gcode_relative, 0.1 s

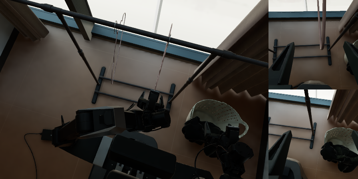R 262 -285 994, 80 19 -57, 23 -97 0, 92. L 306 13 940, 81 5 -58, 5 -100 0, 77. Camera 100 31 1821, 23 8 -97, 33 -94 0

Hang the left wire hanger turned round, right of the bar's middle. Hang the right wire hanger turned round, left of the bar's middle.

T1 G91 G1 X0.0 Y0.0 Z0.0 A0.0 B0.0 C0.0 S92.2
T2 G91 G1 X-10.8 Y0.0 Z6.9 A-0.1 B0.3 C0.0 S86.6
